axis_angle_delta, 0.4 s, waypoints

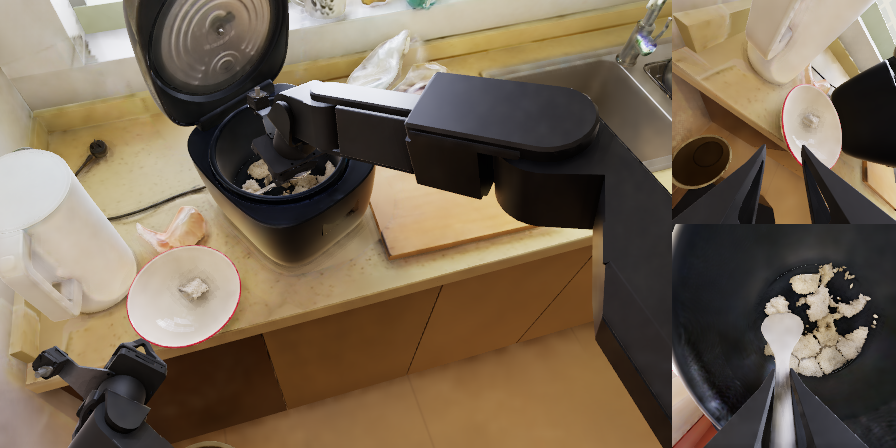R 620 20 163, 16 23 -96, 40 -90 -15, 16. L 408 284 102, 78 0 -62, 42 -74 53, 40. Camera 113 71 773, 54 -15 -83, -27 -96 0

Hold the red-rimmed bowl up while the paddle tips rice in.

right position: -1.1 -1.0 0.1; rotation: -0.14 0.09 0.99 3.7; gripper: 0.0
left position: 0.0 0.1 -0.1; rotation: 0.76 0.63 -0.15 0.4; gripper: 4.0
